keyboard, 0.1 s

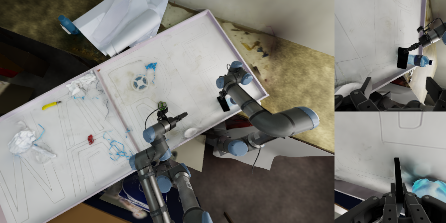R 488 1086 238, -3 78 -63, 86 34 38, 11. L 102 851 61, 66 64 39, 55 -77 32, 87. Camera 1149, -1 99 11, 100 1 0

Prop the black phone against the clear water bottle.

R> d1 f1 w1 x11
